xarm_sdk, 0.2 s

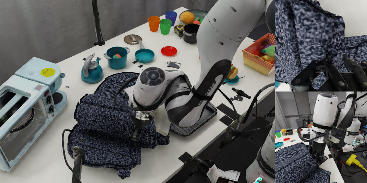R 417 241 126, 24 -1 -97, -53 84 -14, 36. Camera -95 690 977, 55 -49 -68, -66 -75 0
arm.set_servo_cartesian([417.3, 241.0, 126.4, -171.9, 10.9, -145.9])
arm.set_gripper_position(348)

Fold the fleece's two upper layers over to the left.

arm.set_servo_cartesian([421.6, 245.1, 127.8, -172.0, 11.7, -146.3])
arm.set_gripper_position(0)
